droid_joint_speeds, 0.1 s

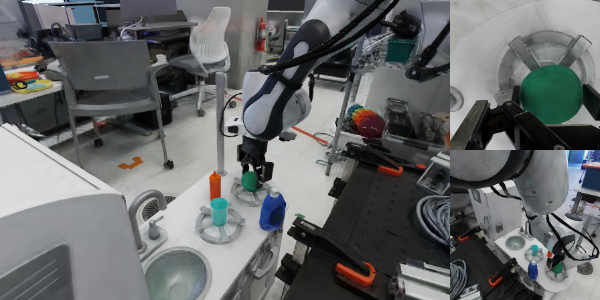R joints -22 77 6 -79 -16 156 -76, 621 -167 50, 0 1 -100, -94 35 0, 71. Camera 274 401 558, 54 -67 -52, -78 -63 0

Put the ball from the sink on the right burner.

[0.00, 0.00, 0.00, -0.01, 0.00, 0.02, 0.00, 0.04]
